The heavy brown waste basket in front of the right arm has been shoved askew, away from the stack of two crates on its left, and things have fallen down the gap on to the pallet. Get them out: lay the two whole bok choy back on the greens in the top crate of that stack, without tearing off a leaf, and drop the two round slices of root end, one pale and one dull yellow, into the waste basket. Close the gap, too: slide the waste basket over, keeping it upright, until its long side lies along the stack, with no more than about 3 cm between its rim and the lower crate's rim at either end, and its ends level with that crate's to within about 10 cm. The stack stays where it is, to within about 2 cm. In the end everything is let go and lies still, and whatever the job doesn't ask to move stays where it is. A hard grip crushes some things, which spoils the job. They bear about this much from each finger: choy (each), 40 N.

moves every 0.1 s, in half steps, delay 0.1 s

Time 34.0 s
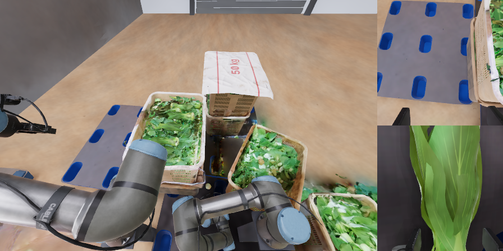C550 R528858308514593534513464592074 L350613337499588548600502499087

R502506502
hold
hold
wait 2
R500500500500502500460
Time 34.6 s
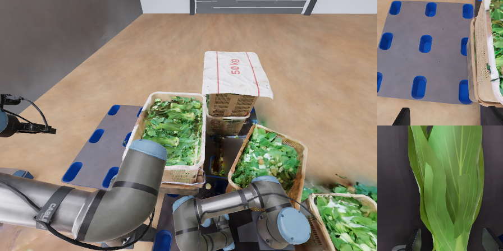C550 R529859308514593534513464592074 L350613337499588548600502499087

R500500500500502500460
R500500500500502500460
R498500500500500500460
R498500500500500500460
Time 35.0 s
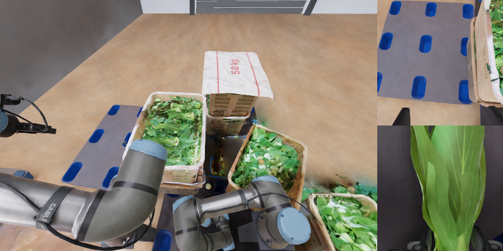C550 R529859308514593534514464592050 L350613337499588548600502499087

R498500500500500500460
R498500500500500500460
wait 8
R498486498
R497472495498502498490
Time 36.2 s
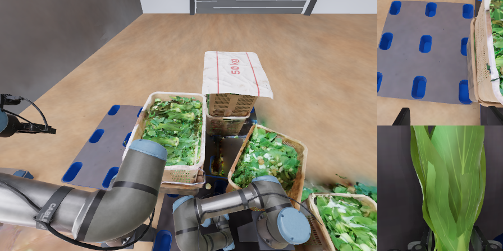C550 R529859308514593534514464592050 L350613337499588548600502499087

R502440490495504495490
R507420485493506493490
R529386485490508488490
R543370485490510486490
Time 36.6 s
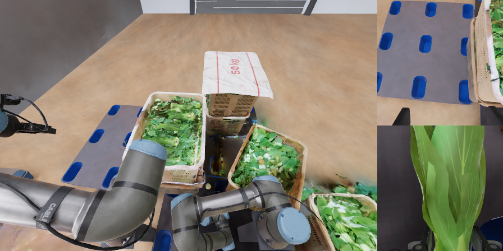C550 R530847307519593531514466593049 L350613337499588548600502499087

R561358490488512486490
R568360494488514486490
R575358501488516488490
R576358505488518490490
